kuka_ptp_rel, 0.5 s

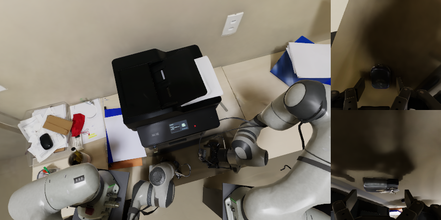R joints -17 58 15 -143 113 144 -35, 223 -174 27, 4 70 -71, -100 7 1, 88. L joints 27 -79 -138 -139 -136 140 -143, 139 0 30, 19 -15 -97, 59 81 -1, 62. Camera 75 -13 1127, 35 9 -93, 11 -99 -5

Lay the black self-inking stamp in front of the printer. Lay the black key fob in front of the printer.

R: PTP_REL {A1 -2.36, A2 -8.98, A3 1.16, A4 -6.68, A5 -3.42, A6 0.35, A7 4.35}
L: PTP_REL {A1 -2.21, A2 8.13, A3 4.30, A4 -6.12, A5 5.53, A6 1.80, A7 -0.04}
L: GRIP(65.5)
